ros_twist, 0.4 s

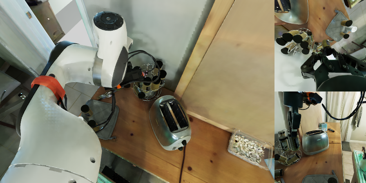R 474 283 297, 13 19 -97, -78 63 2, 43. Camera 197 7 853, 41 25 -88, 51 -86 0

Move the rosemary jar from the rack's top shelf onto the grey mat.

twist: {linear: {x: -0.105, y: 0.016, z: -0.104}, angular: {x: 0.00, y: 0.00, z: 0.10}}
gripper: {position: 0.004}
